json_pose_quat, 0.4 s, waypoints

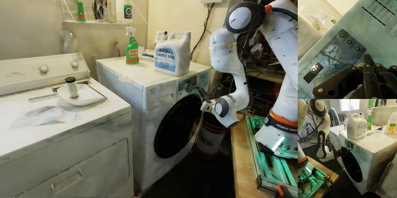R 397 -262 -89, 68 -71 19, -38 -55 -74, 0. Camera 332 720 312, 35 -80 -48, -91 -42 4
{"arm": {"position": [0.397, -0.262, -0.089], "rotation": [0.017, -0.429, 0.472, -0.770], "gripper": 0.000}}

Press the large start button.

{"arm": {"position": [0.413, -0.276, -0.093], "rotation": [0.014, -0.426, 0.487, -0.763]}}
